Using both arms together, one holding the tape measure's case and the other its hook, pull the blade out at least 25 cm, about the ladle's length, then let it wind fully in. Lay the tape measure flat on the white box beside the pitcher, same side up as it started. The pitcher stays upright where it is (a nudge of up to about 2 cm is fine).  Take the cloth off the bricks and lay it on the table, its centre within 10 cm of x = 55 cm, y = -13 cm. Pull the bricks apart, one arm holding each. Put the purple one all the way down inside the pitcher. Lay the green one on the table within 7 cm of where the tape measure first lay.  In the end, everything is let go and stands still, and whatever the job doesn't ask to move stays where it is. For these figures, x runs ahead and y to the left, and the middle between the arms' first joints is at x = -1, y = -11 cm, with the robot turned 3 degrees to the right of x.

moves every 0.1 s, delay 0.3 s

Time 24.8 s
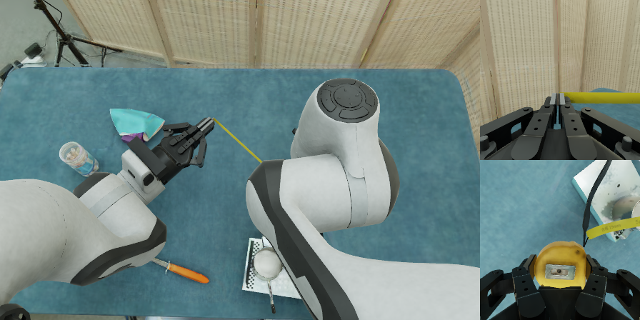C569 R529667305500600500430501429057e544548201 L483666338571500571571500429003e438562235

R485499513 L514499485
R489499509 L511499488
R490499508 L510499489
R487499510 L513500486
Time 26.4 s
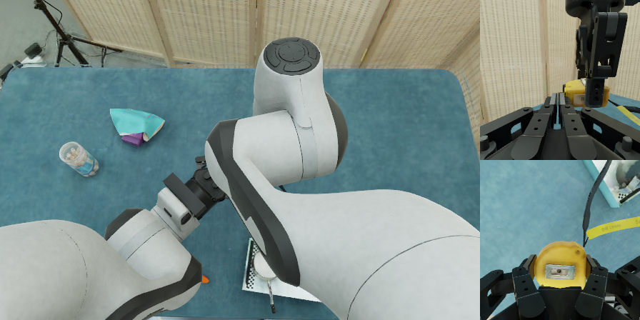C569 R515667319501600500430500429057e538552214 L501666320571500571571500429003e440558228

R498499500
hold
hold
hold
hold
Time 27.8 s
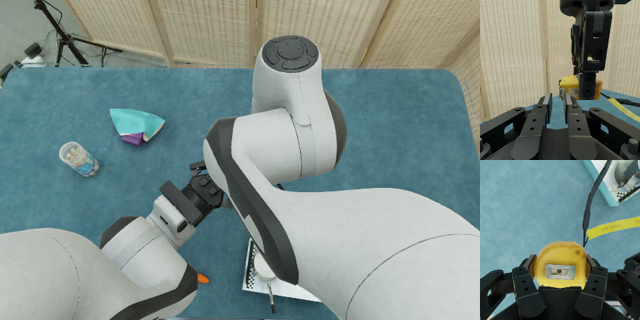C569 R515667319500600500429500429057e538552214 L497667316570501571571501430016e438556225

R512502486500493500490 L477502516496509514500
R512503474501491500490 L480504519495509515500
R512503469501489500490 L480504518495509515500
R508503478501494500490 L488502511497506509500
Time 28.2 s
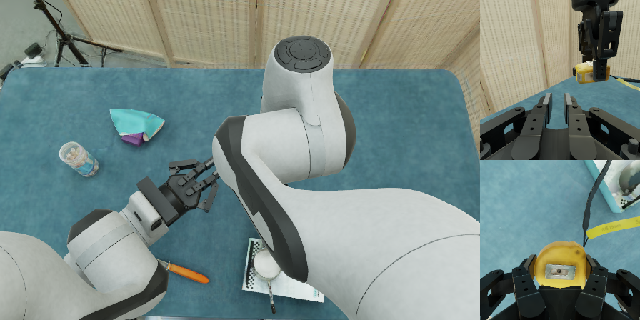C569 R519667317500600499434499425057e540551212 L485668317575517564563510423016e432553222

R508502480501494500490 L489502510498506508500
R508503475501490500490 L486506510497508511500
R508503474501492500490 L485503514497506510500
R509502474501493500490 L486501515497506509500
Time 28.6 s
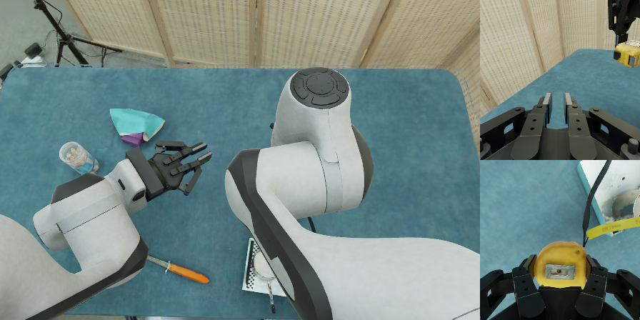C569 R522668307500600499442499418057e542549204 L480669323576531556554516418016e430553221

R510503474500490500490 L486507511496507512500
R509503475500492500490 L486504513496506510500
R509502475501493500490 L486501514497506509500
R509502473501490500490 L484506511496508512500
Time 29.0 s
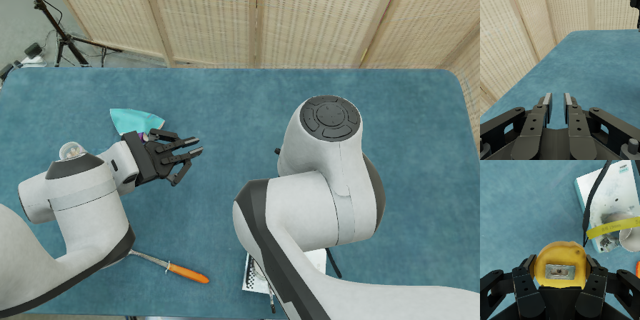C569 R526670295500600499456499410057e545547194 L472672328574548547542521412016e430554223

R508503475501492500490 L485504512497506510500
R509502475501493500490 L486502514497506509500
R509503473500490500490 L484507512496507512500
R509504476500493500490 L485504513496505510500
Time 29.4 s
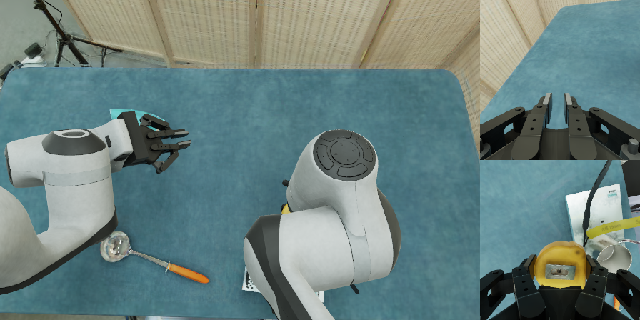C569 R529670285500600499465499406057e548546186 L466673334571559539532524408016e431555226

R509507476501494500490 L486502514497506511500
R509512475501492500490 L481506513496509514500
R507510481501495500490 L486503512496505510500
R507513486501497500490 L486503513496505509500
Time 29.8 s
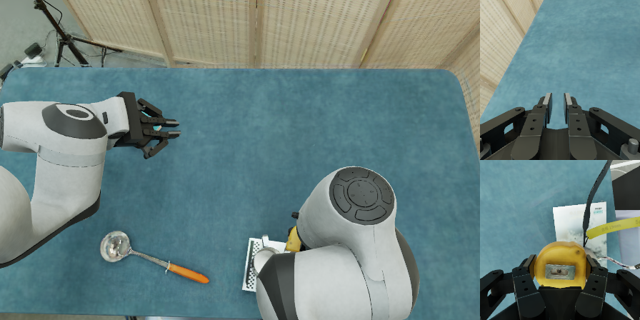C569 R532671274500600499476499403057e551547176 L460674339564570532520524405016e432557229

R506520486500496500490 L482507511496508513500e500508512
R507533483 L475507520495509517500e502512518
R506535488 L477506520495509516500
R503532495 L479512514494508516519
